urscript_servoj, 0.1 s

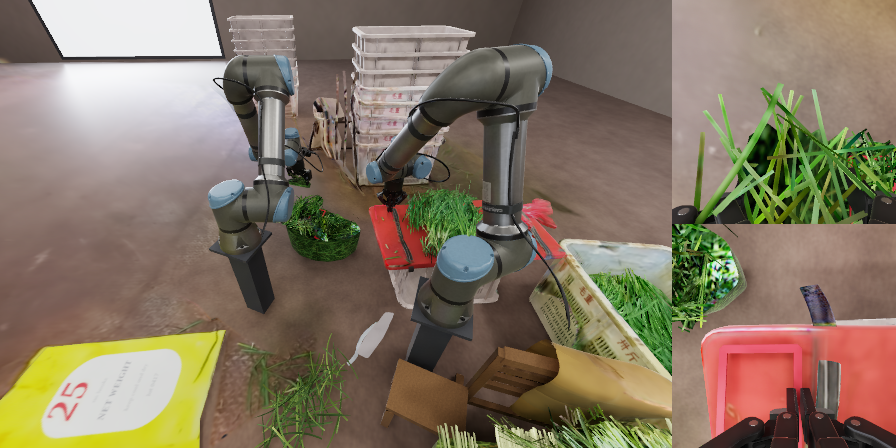R joints -44 -113 -121 -37 92 19, 437 -97 17, 0 0 -100, 44 -90 0, 6. L joints -68 -130 -115 -15 87 22, 598 435 -62, 21 -1 -98, -2 -100 0, 71. Camera -533 -241 745, 70 29 -65, 38 -92 0
servoj([-0.7760, -1.9776, -2.1114, -0.6396, 1.5986, 0.3373]) # right
rq_move(237) # right
servoj([-1.1932, -2.2728, -2.0070, -0.2596, 1.5122, 0.3909]) # left
rq_move(48) # left

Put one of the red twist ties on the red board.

servoj([-0.7788, -1.9716, -2.1230, -0.6318, 1.5973, 0.3334]) # right
rq_move(255) # right
rq_move(90) # left
